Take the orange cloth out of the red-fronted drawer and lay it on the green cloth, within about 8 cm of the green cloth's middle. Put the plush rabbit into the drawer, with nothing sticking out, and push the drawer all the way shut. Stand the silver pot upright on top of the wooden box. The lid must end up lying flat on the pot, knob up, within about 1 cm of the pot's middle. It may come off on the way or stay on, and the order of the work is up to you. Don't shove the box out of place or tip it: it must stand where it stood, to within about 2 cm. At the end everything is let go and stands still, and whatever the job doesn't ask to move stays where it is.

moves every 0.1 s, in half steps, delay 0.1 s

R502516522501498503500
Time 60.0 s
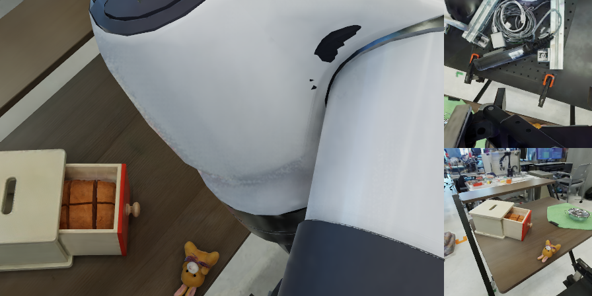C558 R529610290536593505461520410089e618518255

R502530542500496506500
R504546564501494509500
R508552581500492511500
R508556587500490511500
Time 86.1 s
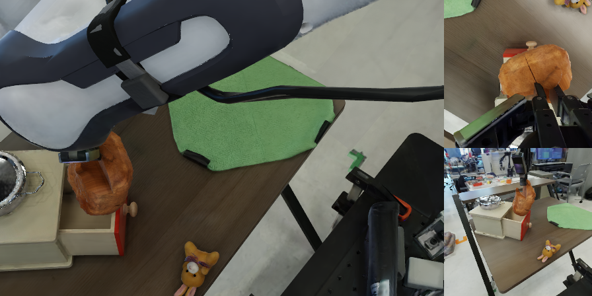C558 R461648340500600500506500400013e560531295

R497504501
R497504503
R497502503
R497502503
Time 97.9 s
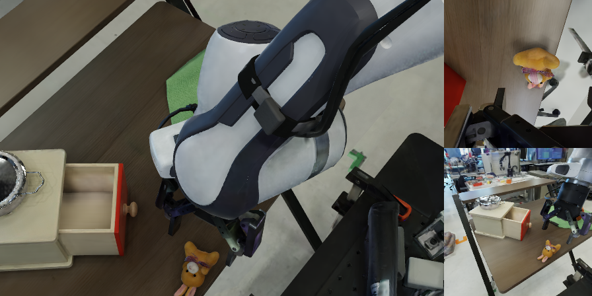C558 R494686321483594470587500451088e571534314

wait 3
R498518499
R495538496501498498500
R494554493
R492564493501494498500
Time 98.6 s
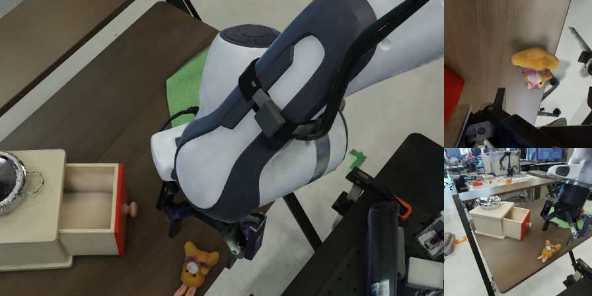C558 R494687320482594470587500450088e571535315

R491564494501494498500
R488558497
R487548501
R486540503
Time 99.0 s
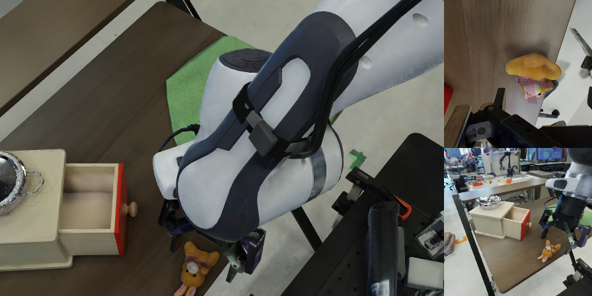C558 R494695318483593469587500451088e567540319

R489528506
R490520509
R492514510503496497460
R494512510503496497460
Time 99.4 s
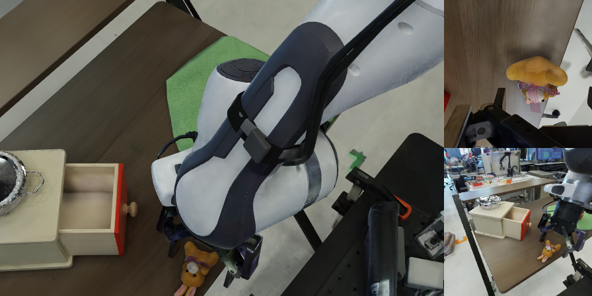C558 R493697317483593469587500451086e566542320

R494512509503496497460
R497512507503498497460
R496510505503498499460
R497506503501500498460
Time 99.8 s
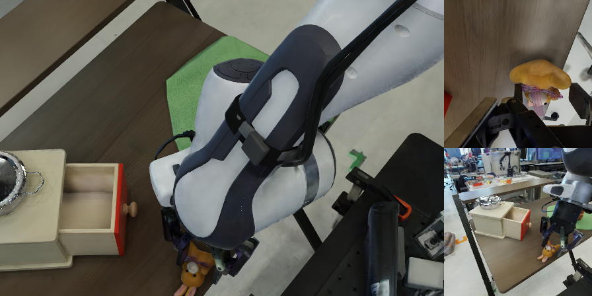C558 R493698318483594470588500453050e565542320

R497504501501502498460
R499502502501502498465
R500500500500502500473
R501500498498502499475
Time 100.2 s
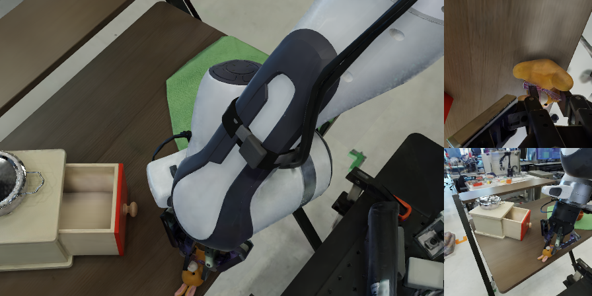C558 R492698319484594470588500453026e564543320

R503500499498502499475
R503500499498502499476
hold
hold
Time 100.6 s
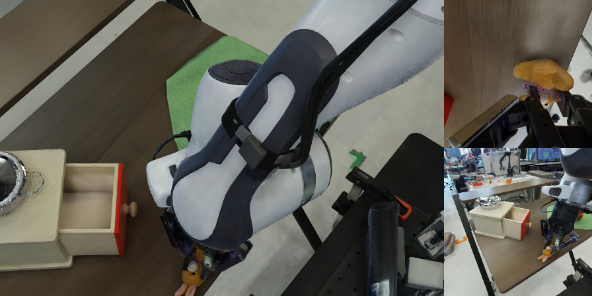C558 R492698319484594470588500453025e564543320

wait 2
R503476499
R503454499
R503420499
R503390497
R506378496
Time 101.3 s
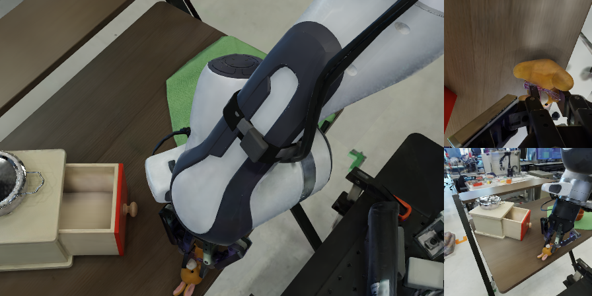C558 R492695319483594469588500452024e566541319

R511378494
R516410492
R520440489
R520466489
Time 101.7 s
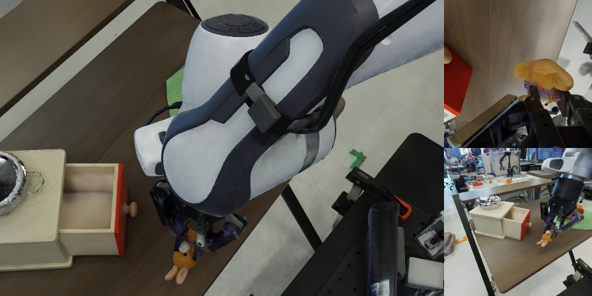C558 R490682320483594469588500453024e571533313

R518480488
R513484488
R510484491
R507482492
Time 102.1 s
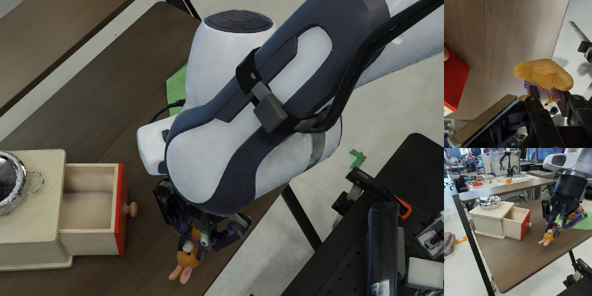C558 R492680319484594469588499452024e573531311

R506484496
R505490498
R503496499
hold
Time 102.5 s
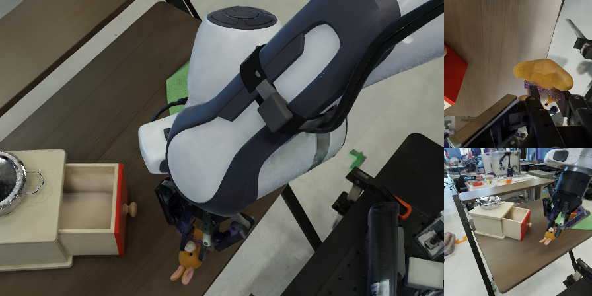C558 R493678318484594470588499452024e574530309

R499504502
R497504501
R497504501
R497504501
R496504500
